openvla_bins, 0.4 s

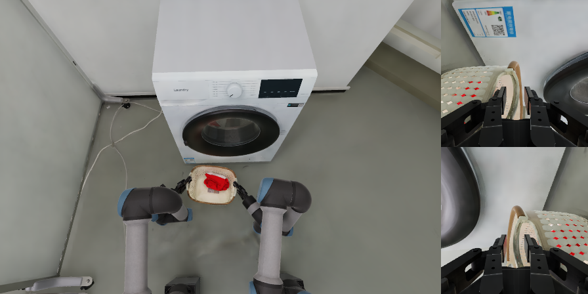R 92 229 1325, -56 -66 49, 11 53 84, 25. L -191 200 1338, 65 -60 46, 12 -53 -84, 26. Camera 1468, 0 -41 -91

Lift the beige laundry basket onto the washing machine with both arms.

127 128 128 128 127 126 1 128 127 128 128 127 127 1
